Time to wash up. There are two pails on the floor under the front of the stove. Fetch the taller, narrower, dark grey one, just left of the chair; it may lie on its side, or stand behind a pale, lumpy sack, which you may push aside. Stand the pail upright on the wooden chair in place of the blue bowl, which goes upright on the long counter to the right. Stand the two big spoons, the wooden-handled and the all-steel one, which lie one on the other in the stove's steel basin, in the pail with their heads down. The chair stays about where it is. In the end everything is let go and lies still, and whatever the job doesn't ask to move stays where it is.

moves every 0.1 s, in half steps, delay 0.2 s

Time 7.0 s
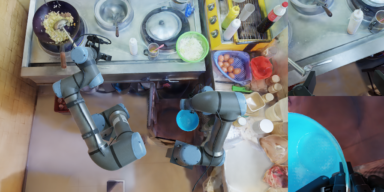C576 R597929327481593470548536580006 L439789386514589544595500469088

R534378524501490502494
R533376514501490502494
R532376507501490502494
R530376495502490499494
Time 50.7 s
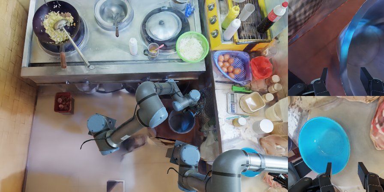C576 R686834213475593526566536434044 L586927329499599485433488427052

L495386538502486495500
L494388553504478494500
L489390568507470491500
L488394571507466491500
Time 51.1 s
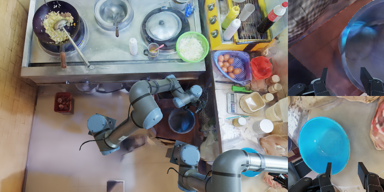C576 R686834213475593526566536434044 L586906335504599487438492422052

L481396575507464489492
L478396574506464487492
L472398574506464487492
L471398572506464487500
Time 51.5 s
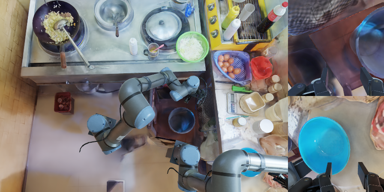C576 R686834213475593526566536434044 L583889347511599492454498411048

L466398570504464488500
L463396567506462487500
L456398565506462487500
L453398564505462485500
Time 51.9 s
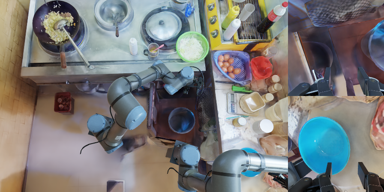C576 R686834213475593526566536434044 L578870360520598500476505403044

L448398562505462485500
L447398558505462483500
L441398554505460485500
L438400552505462483500
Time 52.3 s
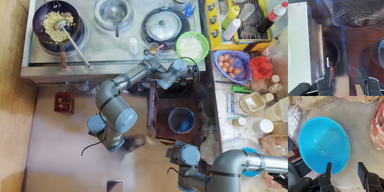C576 R686834213475593526566536434044 L569851371528596509500509400044

L434400548505460483500
L431402544505462483500
L427400540504460482500
L424402536504460482500
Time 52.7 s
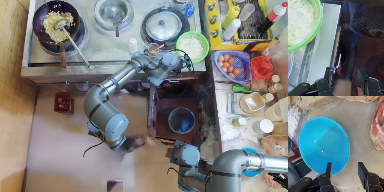C576 R686834213475593526566536434044 L557830382535591521529511405044

L422406531506460481500
L422406526506460481500
L449442517504476488500
L477476506500490494500
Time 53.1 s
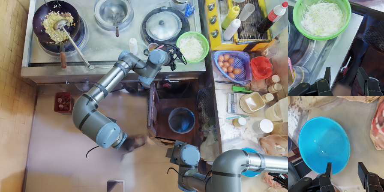C576 R686834213475593526566536434044 L544814387539586532550510414044

L500506500
L500506500
hold
hold
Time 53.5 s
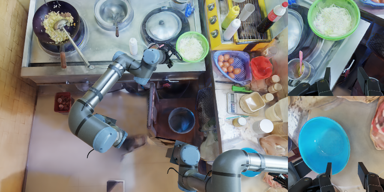C576 R686834213475593526566536434044 L540808389540584536557508418044

hold
L488510530498490501500
L447534611494464500500
L379566717487430500500
L400554673490444502500
L348574707489428500500
